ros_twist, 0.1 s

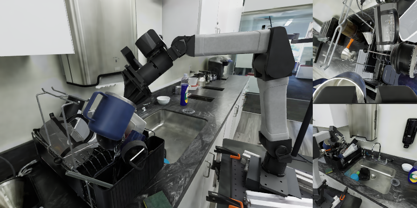R 400 291 456, 48 67 -57, 25 -72 -64, 4. Camera 97 573 620, 53 -77 -35, -82 -57 -1

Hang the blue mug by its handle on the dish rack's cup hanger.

twist: {linear: {x: 0.043, y: 0.018, z: -0.004}, angular: {x: 0.07, y: -0.09, z: 0.16}}
gripper: {position: 0.000}
